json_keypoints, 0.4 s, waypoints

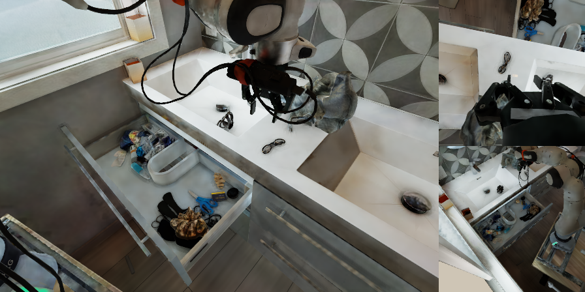R 586 -364 81, 3 3 -100, 15 99 3, 61. Camera 101 -487 447, 62 35 -70, 44 -89 -5
{"arm": {"points": [582.3, -367.4, 200.7, 580.0, -403.9, 79.4, 591.8, -323.6, 82.2]}}

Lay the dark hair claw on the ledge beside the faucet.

{"arm": {"points": [612.8, -325.0, 202.3, 638.9, -361.9, 79.9, 597.3, -268.3, 85.8]}}
